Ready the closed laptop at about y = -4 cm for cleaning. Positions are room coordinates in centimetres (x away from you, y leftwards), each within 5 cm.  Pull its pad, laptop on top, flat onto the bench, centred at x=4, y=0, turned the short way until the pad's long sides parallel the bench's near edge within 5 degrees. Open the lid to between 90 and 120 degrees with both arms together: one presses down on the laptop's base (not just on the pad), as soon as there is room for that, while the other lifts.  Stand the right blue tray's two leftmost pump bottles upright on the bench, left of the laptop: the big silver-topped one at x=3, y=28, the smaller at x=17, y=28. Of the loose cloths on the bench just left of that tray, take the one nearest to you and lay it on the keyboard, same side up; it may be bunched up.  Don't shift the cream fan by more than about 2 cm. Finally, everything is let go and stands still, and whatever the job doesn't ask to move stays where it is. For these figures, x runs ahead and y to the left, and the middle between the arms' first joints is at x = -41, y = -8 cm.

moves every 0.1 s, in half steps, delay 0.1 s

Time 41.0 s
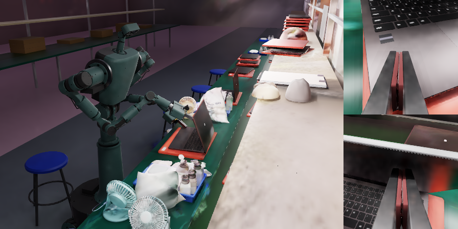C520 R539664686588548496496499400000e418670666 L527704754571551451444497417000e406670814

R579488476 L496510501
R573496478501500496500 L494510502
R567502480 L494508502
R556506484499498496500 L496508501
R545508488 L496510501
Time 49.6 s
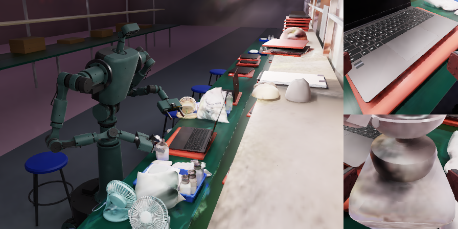C520 R491696659589541521523500403077e357672618 L512686752546544423414500449085e424673853

hold
R472488493
R447476487
R432472475
R426466465500502500500
R446472426500516500500 L491502474500504500500
R470476392500526500500 L482502449500506500500
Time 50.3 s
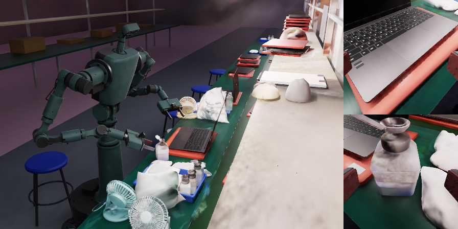C520 R477690651589541518520500402077e344665615 L512687751545544422413500450085e424674851

R501482383501528502500 L473502425497508499500
R528486382501530502500 L465502406497512499500
R561492396500528500500 L460504393497512499500
R584500408499526498500 L459500385495512498500
R594500413499526498500 L458500383495514498500
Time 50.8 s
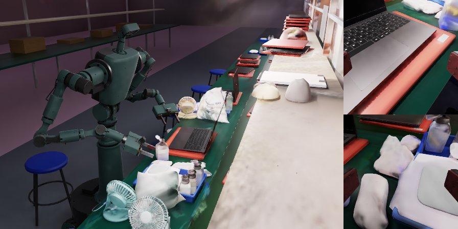C520 R483685622591541494494500400077e346665614 L502688727537543418409500459085e424678835

R598500416500526500500 L458502383497514499500
R597508427500520500500 L457504384497514499500
R599510437499514498500e606530505 L458500383496512499500
R584514455499508498500e585518501 L461502391497512499500
R570514471 L462502399497512499500
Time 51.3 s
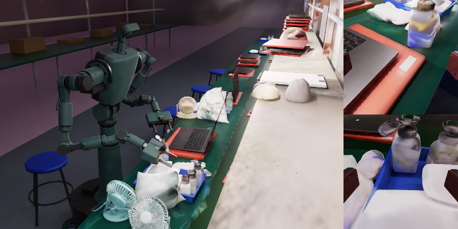C520 R509688602589540477475500403077e372676614 L490690696526540412404500471085e426680815

R537506485 L472500421497510499500e498488439
R509500497 L480500437497508499500e493486450
L490498467
L497500492
hold
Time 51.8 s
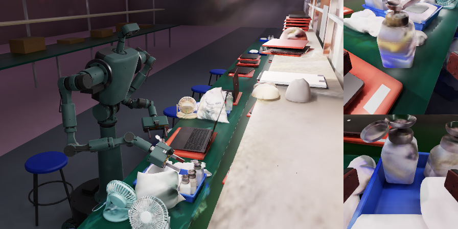C520 R516690598588541476474499403077e380677613 L484690680520538410402500478085e427678802

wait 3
R521508499 L507504478
R542518498500504500500 L516508456
R547520496 L520510448
R549520493 L515514448
R545518490 L512516451
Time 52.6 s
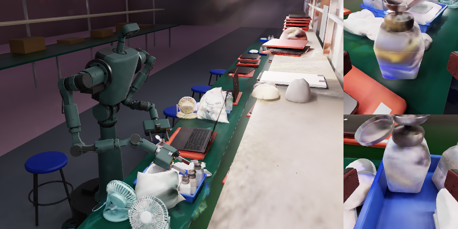C520 R524694598588541475473500404077e388678615 L487692671520538410402501478085e430677796

R543518489 L512516455
R541518490 L510516456e509484459
R540518488 L512514457e509482459
R523508494 L506508475
R506500500 L502500495
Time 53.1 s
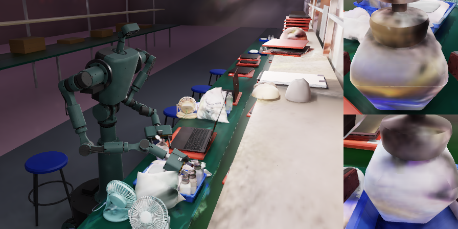C520 R534699595588541475473500404077e397677616 L490697660520538410402500478085e434674786

hold
hold
hold
R500500500500502500460 L500500500500502500460
R498500501500502500460 L500500500500502500460
R500500500500500500473 L500498500500500500469
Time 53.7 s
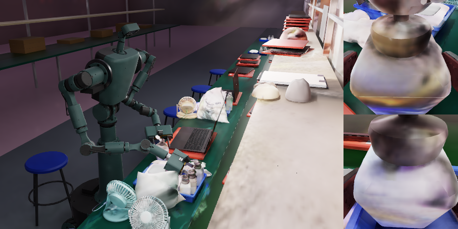C520 R535699595588540474472500404060e398677616 L491696659520537409402500478067e434673785

R500500500500500500478 L500500500500500500477
R500500500500500500478 L500500500500500500477
R500500500500500500478 L500500500500500500477
R500468500 L501470502
R500438500 L502438506
R499420503 L516424528500496500490
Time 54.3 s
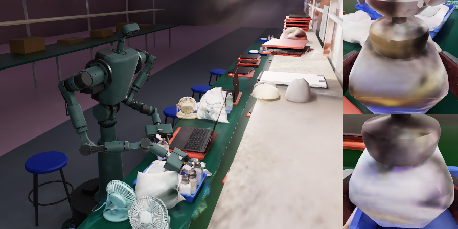C520 R534696595587542474471500404057e398677615 L491692660520538410402500478064e434673786

R497412503 L531422551500492500490
R470438542 L552456579500484500490
R443470580 L566490602500476500490
R432494601 L571500609500474500490e465504534
R427506605501498502490 L571500609501476502490
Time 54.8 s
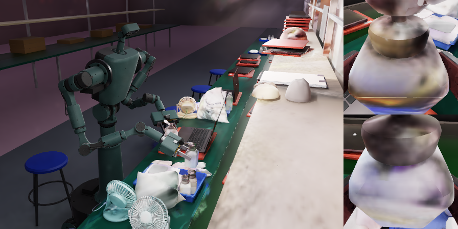C520 R526680606587541474472499404057e395677616 L504679679533537413406501465064e429674789

R426510607 L571500609501476502490
R428510606 L571502609500476500490
R426510609 L571502609500476500490
R426510609500498500490 L571500609500474500490
R426510607 L566500613500472500490
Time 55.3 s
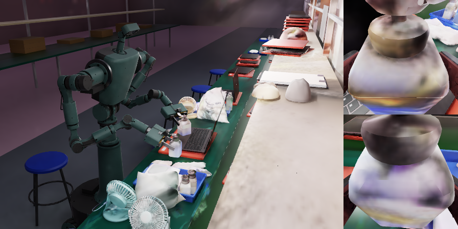C520 R507681635588541475473499404057e379680635 L524678709552537423417501444064e424675797

R425510605501498502490e421482577 L562502616501472502490
R440532587e429480557 L557506618501466502490
R454554567 L553506619500462500490
R474564535 L547508621500460500490e467484497
R493568509 L546508624500458500490e470480487
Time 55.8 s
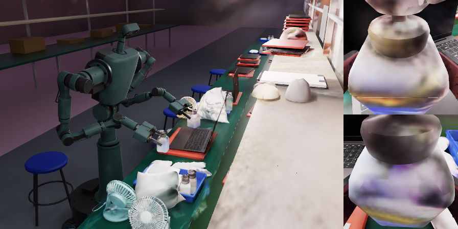C520 R492689658588541476473500404057e362677649 L539679740573538443438501421064e419673799

R500550500 L542510625500458500490
R500534500 L541510626500458500490
R500522500 L536520608500462500490
R500518500 L532530595498464501490
R500508500 L518550555501480502490
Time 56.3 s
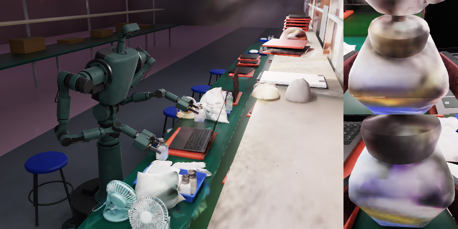C520 R491700659588541476474500404057e361676647 L551683772589537474472501404064e414668792

L507562519
L503552508
L499534504
L500522500
L500516500
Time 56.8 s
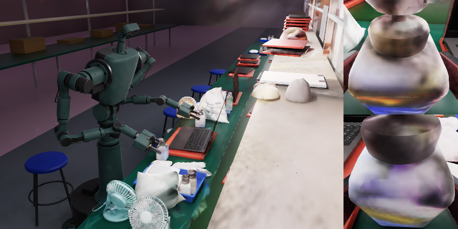C520 R491700659588541476474500404057e361676646 L552695777590538480478501403064e413667791

L500508500
hold
hold
hold
R500500500500498500529 L499500503500500500523
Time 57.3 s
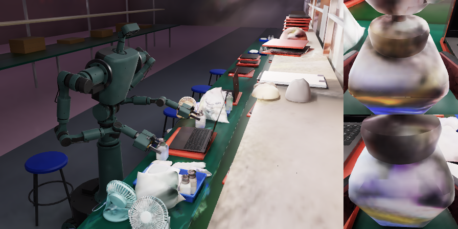C520 R491700659588541476474500404057e361676646 L553696777591537480478500402064e413667792

R500500500500498500529 L499502503500500500523
R500500500502500499519 L500500500500500500514
hold
hold
hold
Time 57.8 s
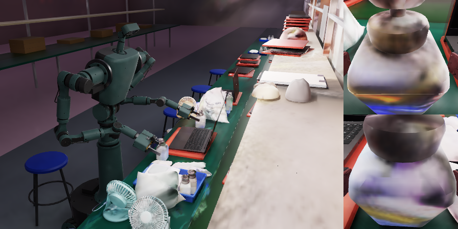C520 R491700659588541477474500403086e359676646 L552697777590538480478501402086e412667792

hold
R477490506 L472488506
R453480512 L443476512
R439474513 L426474507501506502500
R430470512 L422470496501510504500
R443482484500488513500 L437466454505532509500
R460494455500478523500 L448470421507552514500
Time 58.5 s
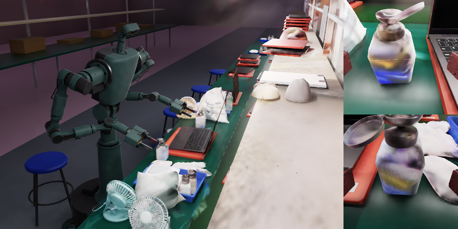C520 R478694661588542479477499403086e350672643 L537689776588540473470501405086e402662798

R468498433502474529500 L451464405507556514500
R471502423503468533500 L452462402509556514500
R474498422504470530500 L448466391508554512500
R475498424503472531500 L446470383510552511500
R480500437501476525500 L443480380510540509500e576526458
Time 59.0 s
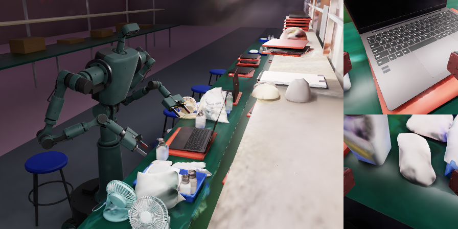C520 R469695643575566502504499400086e349667617 L522681750558554439427501431086e417675811

R486498448500480519500e535446373 L443486382510528505500e542506445
R491500474501490510500e525456410 L439494384510526505500
R498498488 L439496382510524505500
L439498384510522505500
L439498384508522506500
